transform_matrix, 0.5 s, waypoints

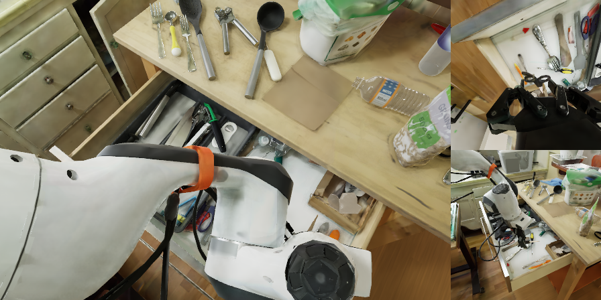R 499 -516 207, 27 -3 -96, 26 96 4, 61. Camera 333 -448 850, 34 30 -89, 65 -76 0
matrix: -0.927 0.261 0.269 0.499 0.261 0.965 -0.034 -0.516 -0.269 0.039 -0.962 0.207; gripper: 0.061

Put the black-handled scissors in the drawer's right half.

matrix: -0.919 0.352 0.177 0.468 0.346 0.936 -0.064 -0.518 -0.188 0.003 -0.982 0.090; gripper: 0.021
